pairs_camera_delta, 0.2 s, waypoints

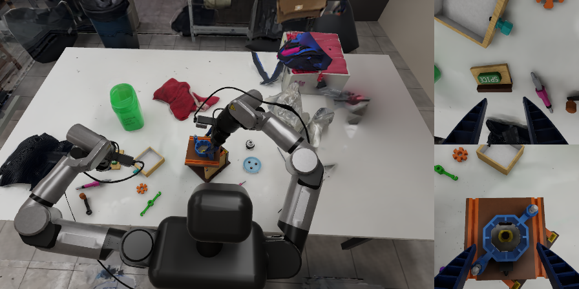R -39 -6 1027, -50 44 75, 8 -83 55, 80. L -453 72 1039, -16 30 94, -18 93 -33, 47. Camera 1051, 0 -55 -83

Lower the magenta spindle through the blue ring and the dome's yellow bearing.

R: grip=+1 | L: position x=-9 y=+7 z=+4 rotation rx=-1.2 ry=-1.9 rz=-0.7 grip=+1
